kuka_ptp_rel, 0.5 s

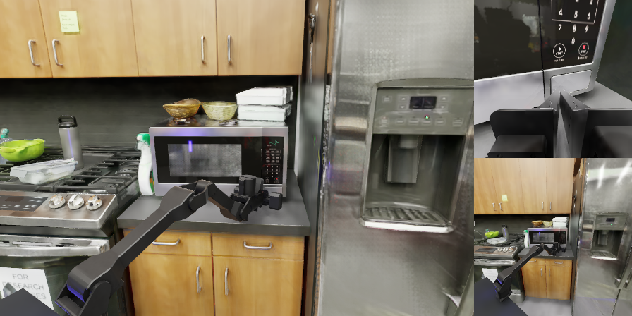R joints -3 163 120 36 -9 -1, 731 -13 52, 99 10 -11, 10 -100 0, 0. Camera -218 -482 501, 81 51 -28, 53 -85 -1

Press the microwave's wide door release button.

PTP_REL {A1 -0.09, A2 0.86, A3 2.30, A4 -1.29, A5 0.10, A6 0.26}
